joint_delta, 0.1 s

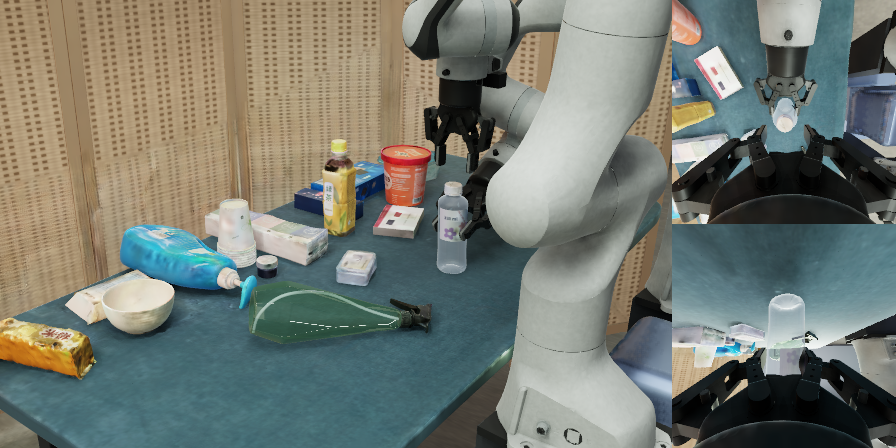R joints 13 15 -12 -149 86 114 -28, 378 -55 86, 2 89 -45, -100 2 -1, 52. L joints -12 -6 -27 -136 -3 131 8, 378 -53 218, 0 0 -100, -100 -1 0, 57. Camera -382 1086 654, 63 -68 -38, -73 -68 0

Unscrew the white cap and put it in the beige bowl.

R499500500500500500500460 L502533499480516551489500
